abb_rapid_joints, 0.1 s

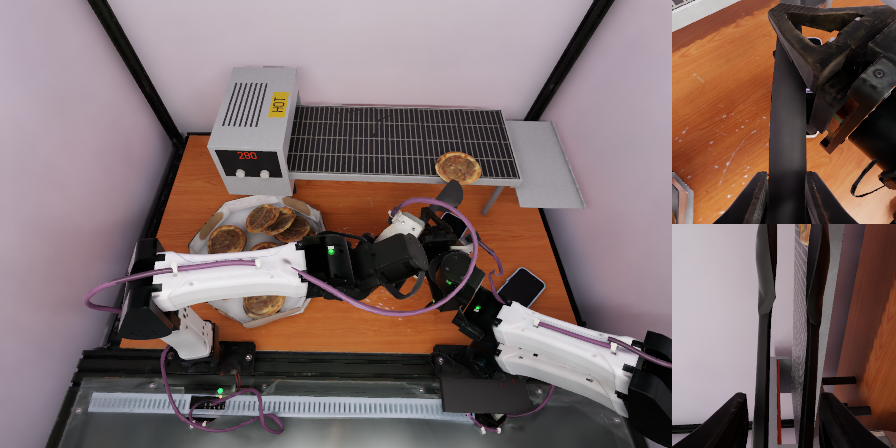R joints 53 45 11 31 45 93, 256 -169 220, 99 12 -5, -5 2 -100, 34. L joints -79 94 85 -43 -30 -32, 159 -98 247, 59 -44 -68, -60 -80 -1, 17. Camera -147 1 851, 52 2 -85, 2 -100 -2
T_ROB_R: MoveAbsJ [52.7,45.5,11.4,30.9,44.9,93.3], vmax, fine, tool0;
T_ROB_R: g_MoveTo 34.1;
T_ROB_L: MoveAbsJ [-79.4,93.9,85.5,-43.3,-30.2,-32.1], vmax, fine, tool0;
T_ROB_L: g_MoveTo 17.5;

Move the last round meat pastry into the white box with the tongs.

T_ROB_R: MoveAbsJ [53.5,49.4,11.1,37.2,45.7,93.5], vmax, fine, tool0;
T_ROB_R: g_MoveTo 66.4;
T_ROB_L: MoveAbsJ [-78.6,92.7,84.0,-42.7,-29.3,-31.5], vmax, fine, tool0;
T_ROB_L: g_MoveTo 12.1;
